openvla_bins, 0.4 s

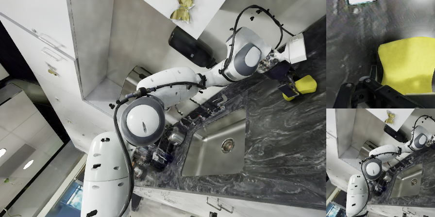R 532 -72 532, 82 56 12, -44 75 -50, 88. Camera 484, -84 -53 -13

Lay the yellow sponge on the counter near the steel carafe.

127 128 128 128 128 128 128
